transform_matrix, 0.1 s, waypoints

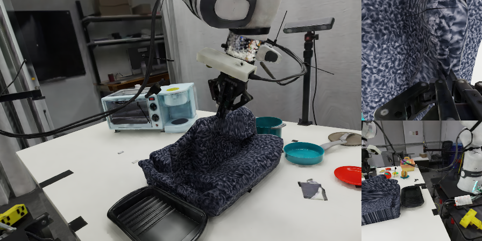R 662 -92 197, -6 40 -91, -4 91 41, 10. Camera 168 -477 394, 63 71 -31, 71 -69 -15
matrix: -0.998 -0.038 -0.059 0.662 -0.059 0.913 0.404 -0.092 0.039 0.406 -0.913 0.197; gripper: 0.010

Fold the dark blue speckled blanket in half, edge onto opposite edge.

matrix: -0.996 -0.071 -0.045 0.674 -0.084 0.849 0.522 -0.122 0.001 0.524 -0.852 0.164; gripper: 0.000
